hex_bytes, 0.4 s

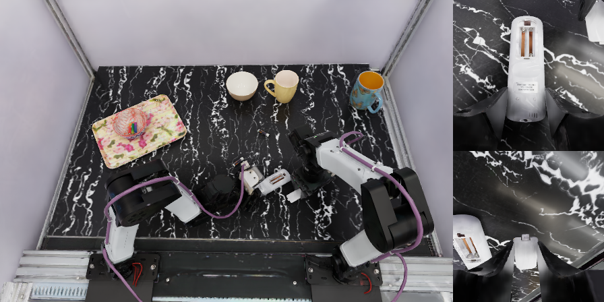R 193 903 376, 16 99 5, 49 -3 -87, 26. L 63 932 397, 81 35 47, 50 0 -86, 46. Camera 952, -3 87 50, 100 4 0

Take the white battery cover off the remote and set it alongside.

7D87F490D809809803C63800800800800800800A7E
